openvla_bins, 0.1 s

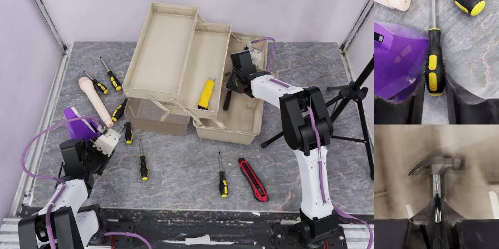R 169 -151 1158, 0 -26 96, 93 35 10, 8. L -280 99 1033, 21 -36 91, 83 56 3, 24. Camera 962, -3 -50 -87

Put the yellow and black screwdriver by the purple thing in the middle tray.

128 128 128 128 128 128 0 128 128 128 128 128 128 0
